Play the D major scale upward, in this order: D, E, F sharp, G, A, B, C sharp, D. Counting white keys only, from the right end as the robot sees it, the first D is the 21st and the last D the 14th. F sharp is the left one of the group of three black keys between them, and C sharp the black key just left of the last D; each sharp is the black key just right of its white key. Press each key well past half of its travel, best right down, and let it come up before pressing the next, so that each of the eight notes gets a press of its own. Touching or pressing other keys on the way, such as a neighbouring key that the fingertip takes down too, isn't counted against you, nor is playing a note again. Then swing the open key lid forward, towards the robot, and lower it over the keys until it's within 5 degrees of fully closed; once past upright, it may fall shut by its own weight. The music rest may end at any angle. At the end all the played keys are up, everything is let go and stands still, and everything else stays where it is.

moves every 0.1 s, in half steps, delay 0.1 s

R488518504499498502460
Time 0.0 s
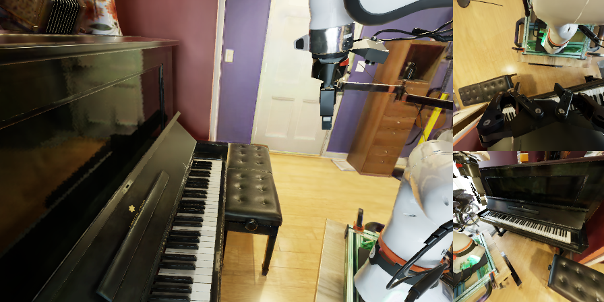C525 R570544393527596510465519408088e652484325

R474536506498496504460
R456558512498494506460
R444572514496492505460
R440580514493492506460
R436582514493490506460
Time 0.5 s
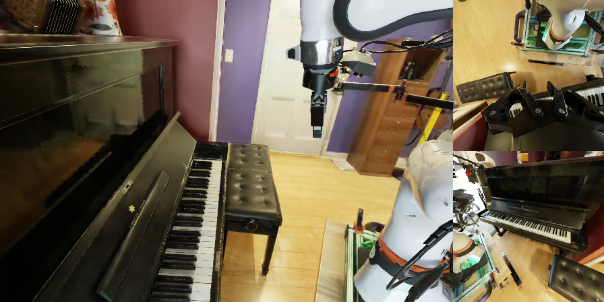C525 R564553396525596510468518407047e649481328

R436582514492490508460
R436580512492490508462
R436580512492490508472
R434580512492490508482
R434578512492490508491
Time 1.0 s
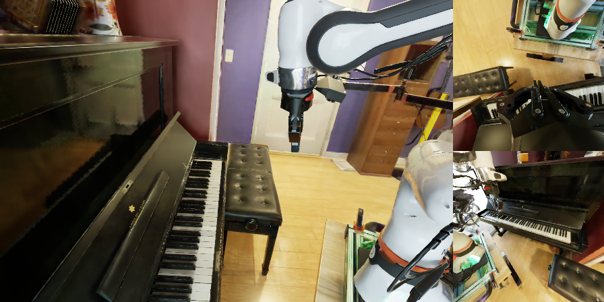C525 R553568399521597510472515405000e640476334

R434578512492490508500
R436580514492490508500
R436580514492490508500
R436580514492490508500
R434580513492490508500
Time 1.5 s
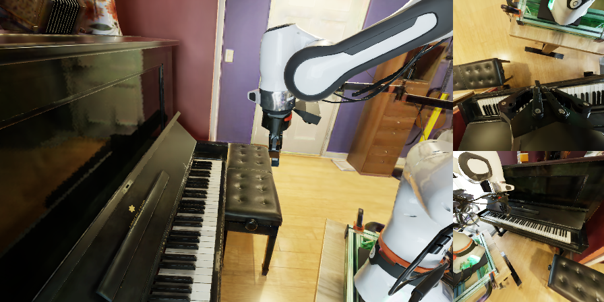C525 R542582402516598508477512403000e628472342

R434580513492490508500
R434580513493490506500
R433580515493490506500
R430578518493490506500
R429578520493490506500
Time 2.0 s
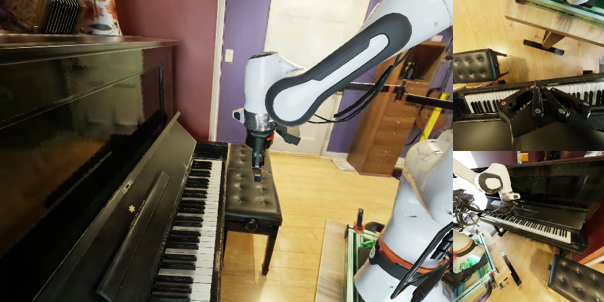C525 R532597404511599506482508402000e613470350

R427578524493490506500
R427578524495490507500
R425580523495490507500
R425580523495490507500
R427580524495490507500
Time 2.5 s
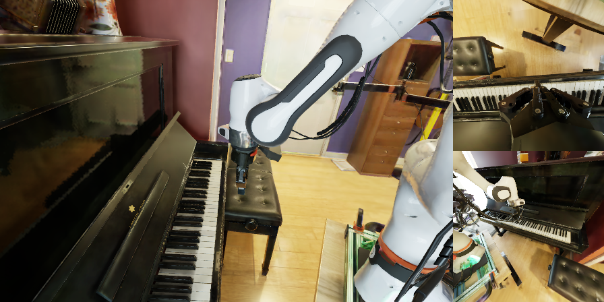C525 R521612407507600504488505401000e596472358

R426580526495490507500
R426582526495490507500
R429578525495492507500
R440558518496494505500
R446550514498494506500
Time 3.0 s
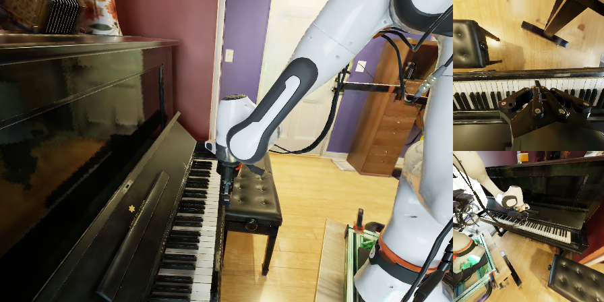C525 R512626410504600502492502400000e581478365

R451540514498494506500
R456536512498494506500
R460530512498494506500
R464526513498496506500
R469522513498496506500
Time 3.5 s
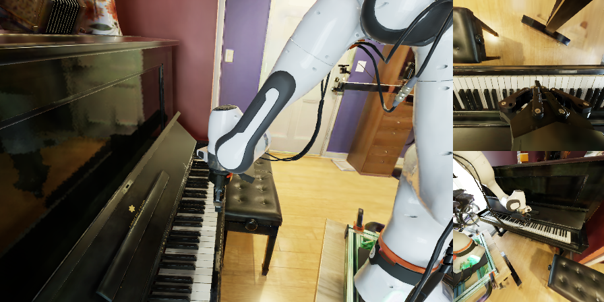C525 R506633411503600501495501400000e573482368

R473518513
R474518511
R474516511
R475516509
R479510509
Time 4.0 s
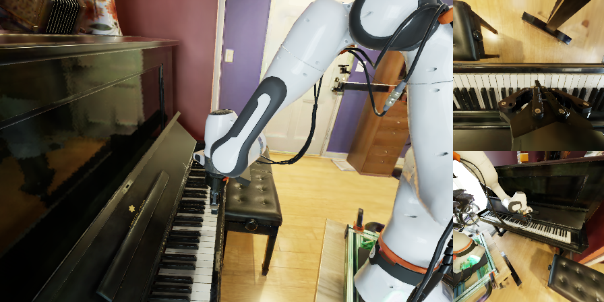C525 R504636412502600500496501400000e570485370

R484506508
R486502507
R486500507
R486500507
R489500506
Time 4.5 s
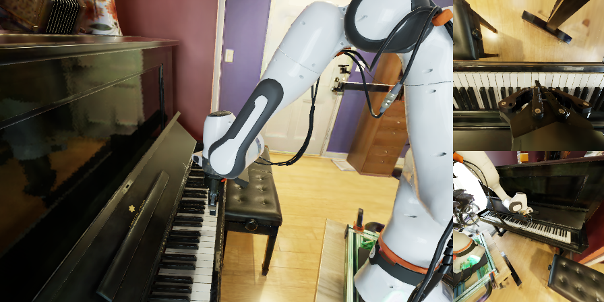C525 R502636413501600500496500400000e568486371

R494502504
hold
hold
hold
hold
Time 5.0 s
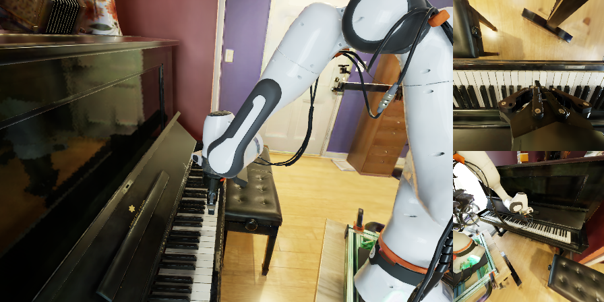C525 R501637413500600500496500400000e567487372

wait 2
R497520497
R493544495
R492554492
R492556494
R493552497
R493548501
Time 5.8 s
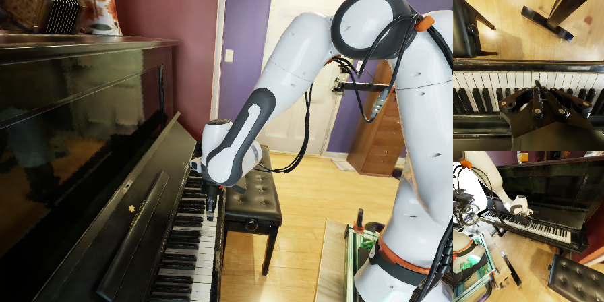C525 R501645412500600500497500400000e564490373

R495540502
R495534502
R497528501
R497524501
R499528497
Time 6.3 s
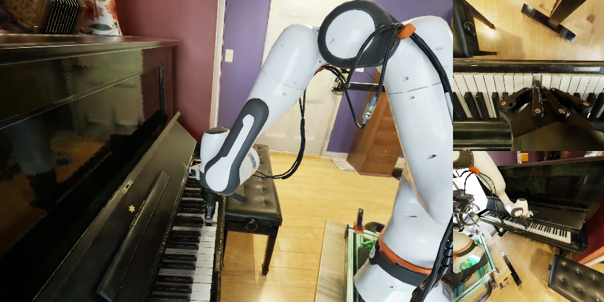C525 R500649412500600500496500400000e561493375

R499532497
R499538497
R499542497
R499546497
R498552499
R499514497
R499478497
R501476509
R500476520
R504488532
R506498542
R507500544
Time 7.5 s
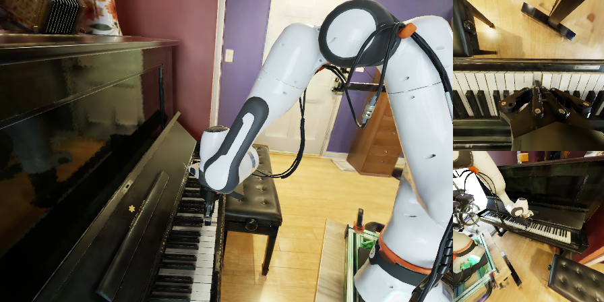C525 R499648413499600500496500400000e561493376

R507508544
R509518536
R509524519
R507528505
R504526500
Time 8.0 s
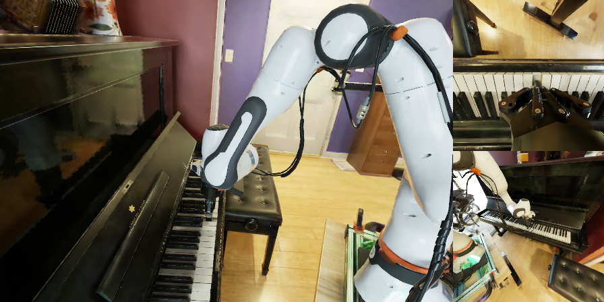C525 R500649418499600500496500400000e561494378

R504530500
R504536500
R504540500
R504540500
R504540500
R504540500
R504540500
R504540500
R504540500
R504540500
R504540500
R506496500
R510450502501496498500
R513452490
R519456480
R524478464
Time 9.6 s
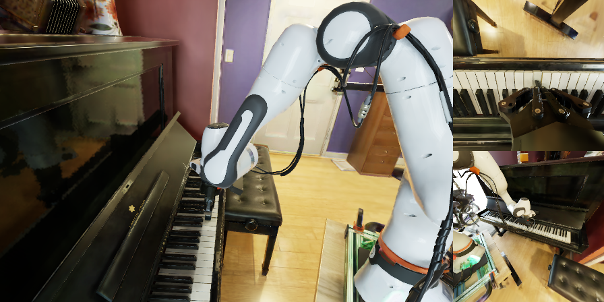C525 R499646419497600501496501400000e562494377

R528502449498498495500
R523512455499498493500
R518516468
R512514481
R512514488
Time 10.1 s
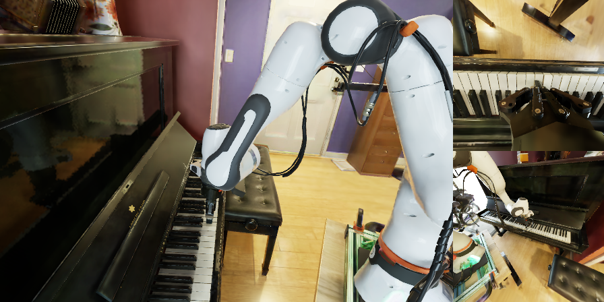C525 R501647413499600499499499400000e562493376

R512516492
R509516493
R509518493
R509520493
R509488495
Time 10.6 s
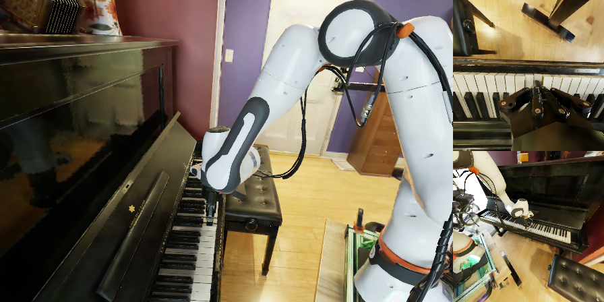C525 R501649413500600499499499400000e562493376

R507460494
R508460506
R510462517
R516478524
R520494530
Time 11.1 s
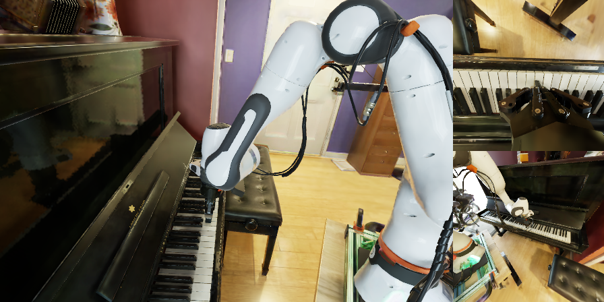C525 R500646415498600500498500400000e563492376

R522502531
R517502522
R514510514
R510514506
R510516502
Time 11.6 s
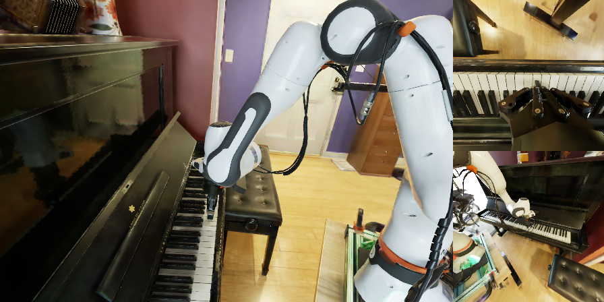C525 R501647418498600500496500400000e563493378

R508518501
R508520501
R507520503
R507516503
R506510502
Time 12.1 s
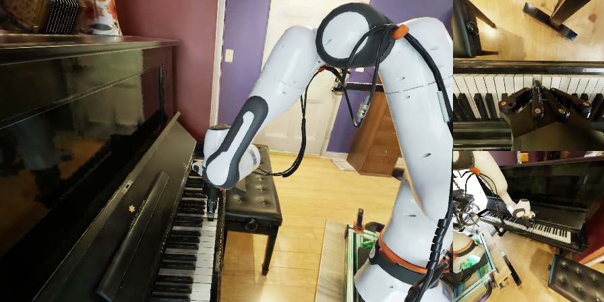C525 R501649418499600499496499400000e562494378

R505508504
R505508504
R505508504
R505508504
R505508504
R505508504
R505478504
R505446504
R488444519
R473446534
R458464549
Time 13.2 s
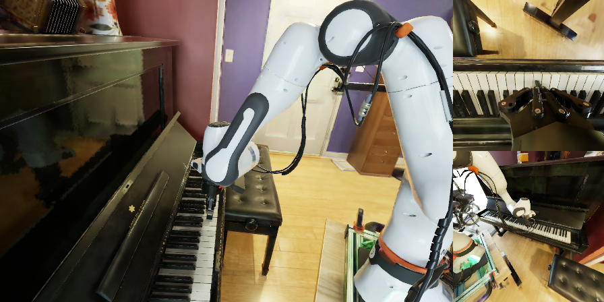C525 R498645420498600500496500400000e563493378

R452484558
R468506545500498494500
R485524531500498494500
R502532516500498494500
R508528508500498494500
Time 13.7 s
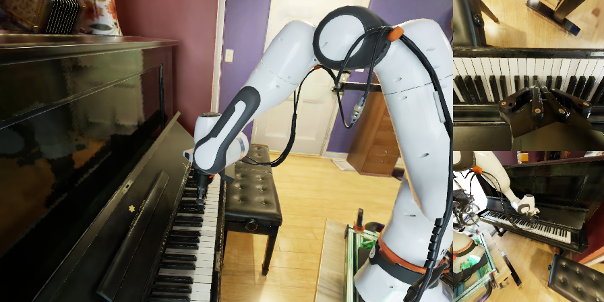C525 R492644426497600500496499400000e561496380

R507520505500498494500
R504516506
R504516506
R504518506
R504488506
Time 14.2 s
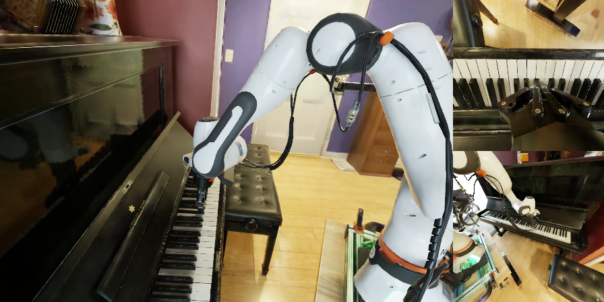C525 R492646427498600499496499400000e560497381

R505460504
R525464508
R549470512502498494500
R577492513500498494500
R596512514500498494500
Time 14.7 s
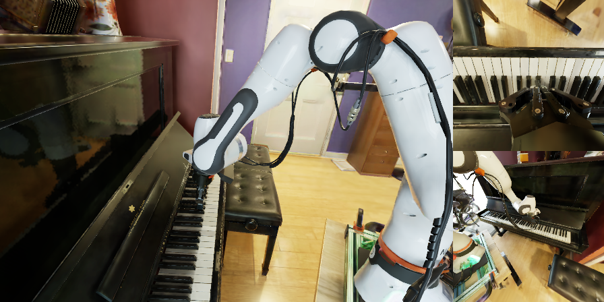C525 R493644429498600499496499400000e561497382

R579522509500496494500
R554524501
R528516494
R514512493
R511514494
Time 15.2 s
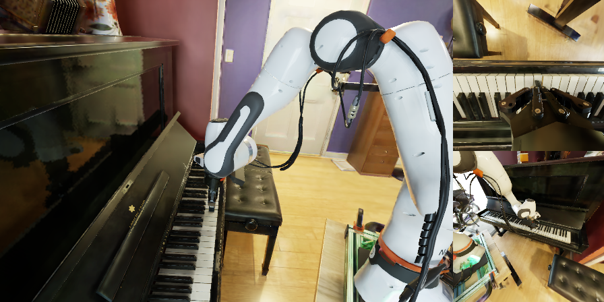C525 R502648430499600499496499400000e563496384

R510516496
R510518496
R510520496
R510488496
R510460496
